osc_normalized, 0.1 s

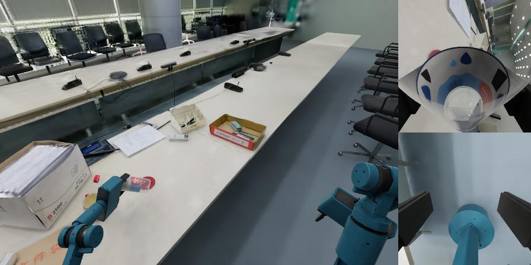R 379 -423 204, 24 0 -97, -68 -72 -17, 72. L 602 324 143, 93 -16 -33, 27 -31 91, 63. Base. Camera 58 1 797, 82 0 -58, 0 -100 0

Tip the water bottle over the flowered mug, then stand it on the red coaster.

[0.000, 0.000, 0.000, 0.000, 0.000, 0.000, -1.00, 0.135, -0.079, -0.016, 0.324, -0.034, -0.122, -0.61, 0.000, 0.000, 0.000]
